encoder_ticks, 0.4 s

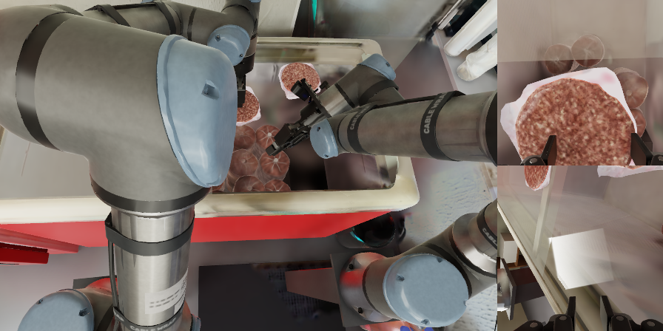R joints -72 -109 -134 -35 142 -10, 349 -102 35, -32 72 -61, 25 -56 -79, 26. L joints -108 -127 -89 -64 88 -105, 550 -29 -13, -18 1 -98, 98 -5 -18, 70. Camera 56 41 722, 35 -10 -93, -10 -99 7
1234,813,522,1652,3661,1936,26,819,605,1035,1320,3044,854,70

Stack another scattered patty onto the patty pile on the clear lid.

1234,813,522,1652,3661,1936,26,811,637,976,1345,3041,846,70
